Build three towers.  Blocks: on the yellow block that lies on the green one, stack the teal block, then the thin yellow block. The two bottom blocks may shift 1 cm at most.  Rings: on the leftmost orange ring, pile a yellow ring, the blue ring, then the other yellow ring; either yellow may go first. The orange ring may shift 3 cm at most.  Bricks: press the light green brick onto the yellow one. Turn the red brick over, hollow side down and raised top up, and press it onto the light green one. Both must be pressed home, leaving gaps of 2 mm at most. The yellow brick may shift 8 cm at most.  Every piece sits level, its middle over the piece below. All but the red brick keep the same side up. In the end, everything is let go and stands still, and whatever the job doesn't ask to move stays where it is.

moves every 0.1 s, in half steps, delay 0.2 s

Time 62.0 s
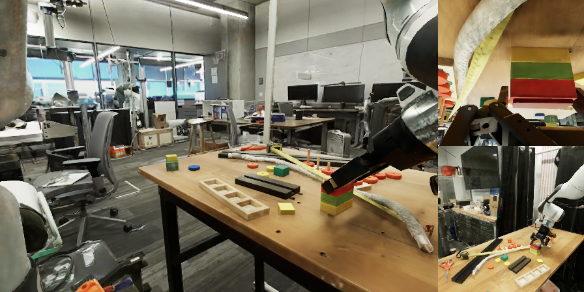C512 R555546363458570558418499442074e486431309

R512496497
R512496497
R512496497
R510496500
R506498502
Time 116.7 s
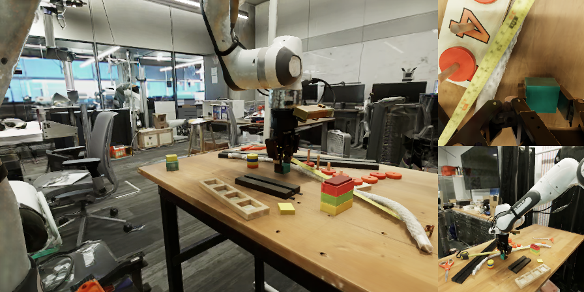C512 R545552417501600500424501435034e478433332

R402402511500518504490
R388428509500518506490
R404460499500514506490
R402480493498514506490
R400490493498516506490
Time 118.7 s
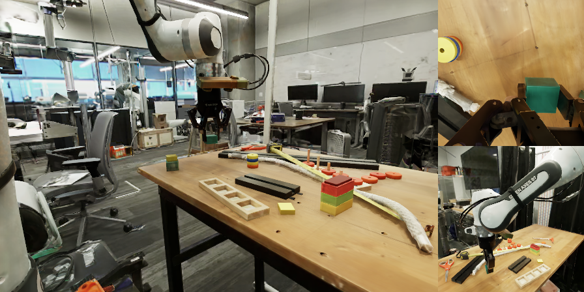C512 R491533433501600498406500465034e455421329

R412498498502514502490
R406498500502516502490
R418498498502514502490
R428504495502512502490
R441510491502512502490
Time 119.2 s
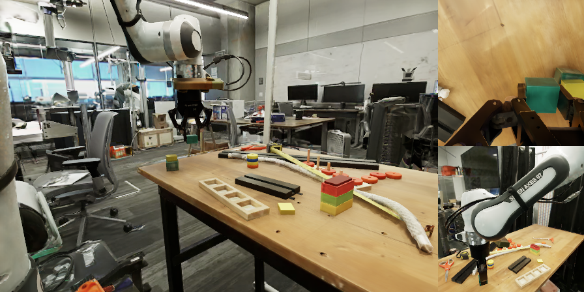C512 R475533437500600498404500472034e451420330

R449514488502510502490
R455514488502510500490
R461512490502508500490
R467512490502506500490
R471510489
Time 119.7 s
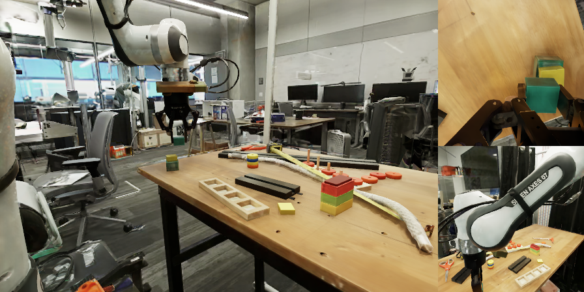C512 R466535439500600499402500478034e450420331

R475512489500504500490
R475512489
R476512491500504500490
R482512491
R488510491
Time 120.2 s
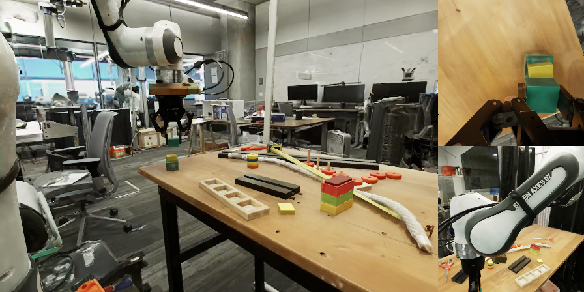C512 R462536439500600499402500481034e449420331

R492508490
R493508488
R493508488
R493508488
R496506490
R500502492
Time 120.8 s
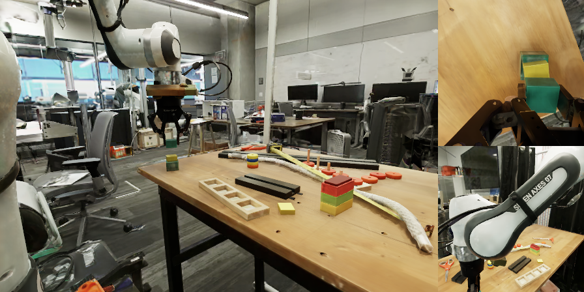C512 R460537439499600500402499482034e449421331

R502498494
R506496494
R506494496
R504494496
R502494496
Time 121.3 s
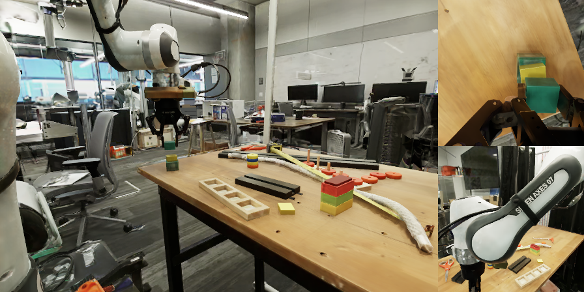C512 R459538439499600499402499482034e448420331

R500496496
R500498498
hold
hold
hold
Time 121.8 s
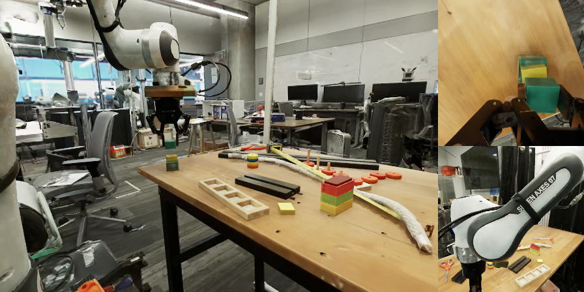C512 R460537438500600500402500482034e448420330

hold
R500504498500490500490
R500510496500480500490
R502512494500472500490
R502514492500468502490
R502514496500476502490
R502514498500484502490
R500512502500490502490
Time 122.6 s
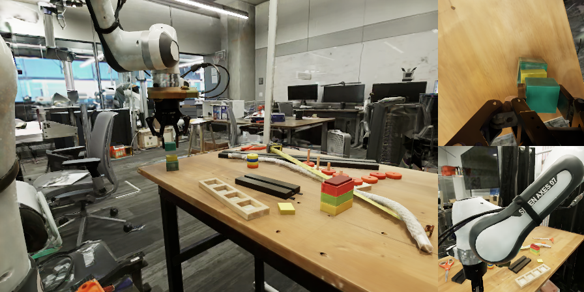C512 R460539437500600499404500471034e448420330

R500512504502494502490
R500512506
R500512506
R500512506
R500510508
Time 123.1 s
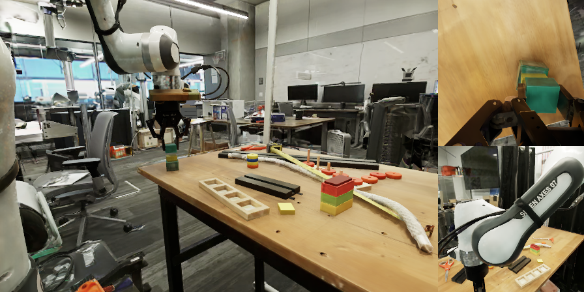C512 R460540436500600499405500468034e448420330

R500510508
R500510508
R500512508
R500512508
R500512508
R500512508
R500514510
R500514508
R500512508
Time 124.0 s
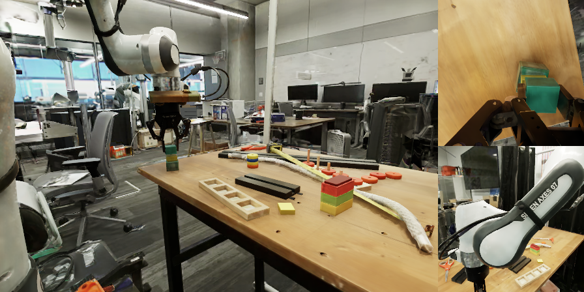C512 R460541436500600500406500467034e449420330

R500508506
R500504506
R500502506
R500502506
R500502506
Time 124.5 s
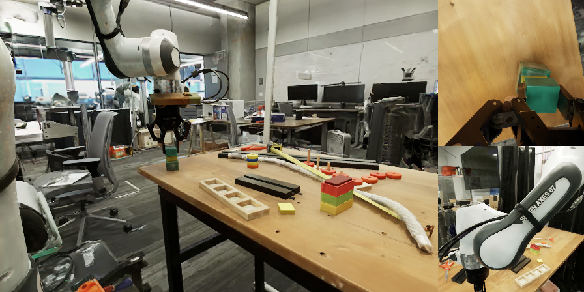C512 R460543436500600500406500467034e449421331

R500500506
R500500506
R500498506
R500498504
hold
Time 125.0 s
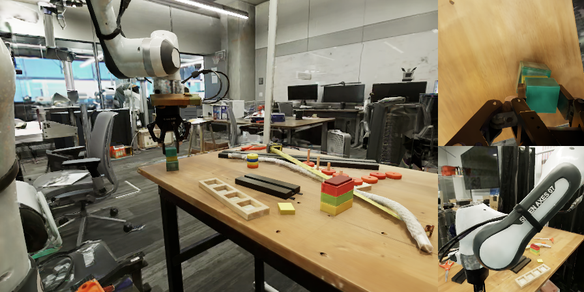C512 R460543436500600500406500466034e449421331

hold
hold
hold
R500500498498500498517
R500500498498500498517
R500500498498500500517
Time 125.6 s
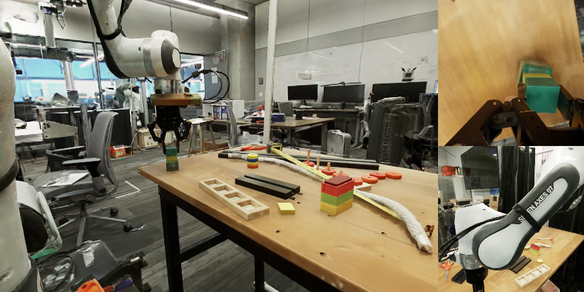C512 R460543437499600500406500466034e450421332

R498500498498500500510
hold
hold
hold
hold
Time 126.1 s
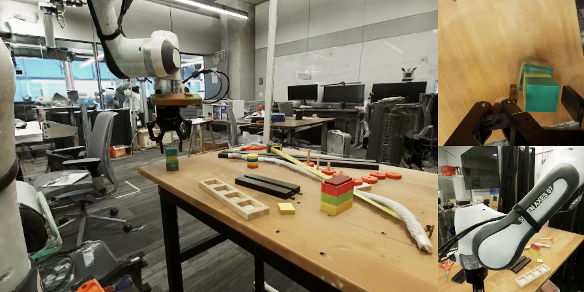C512 R460543437500600500406500466051e450421332

hold
hold
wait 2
R498474500
R500448498
R521440477500490500500
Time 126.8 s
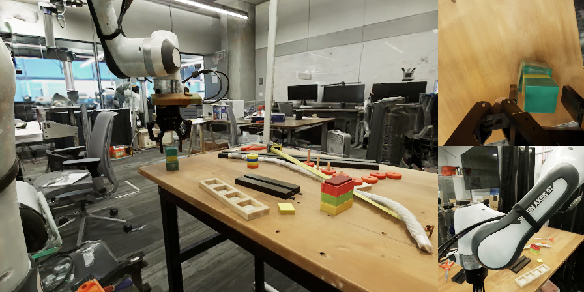C512 R460543437500600499406499465051e450421332

R538438454502480500500
R547448440502478502500
R556464423502476502500
R560480411502474502500
R561490403502472502500
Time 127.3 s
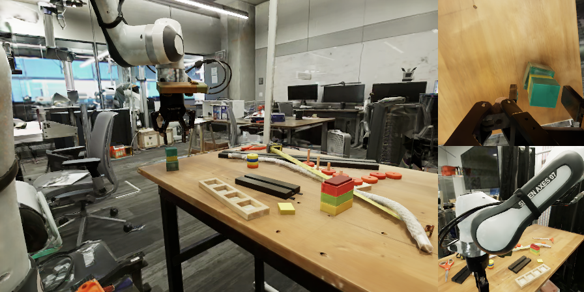C512 R465535435501600499410500457051e448419328

R542492422502480502500
R544492424504480502500
R546492424504478502500
R556494415506476502500
R543494432506482502500
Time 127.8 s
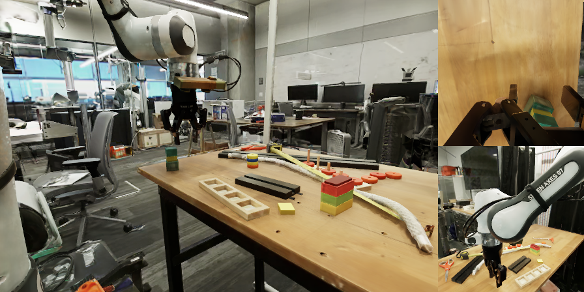C512 R475533423501600497418499443051e445416321

R547494430506482502500
R549494428508478502500
R556494419508476502500
R543494436508482502500
R545494434508482500500
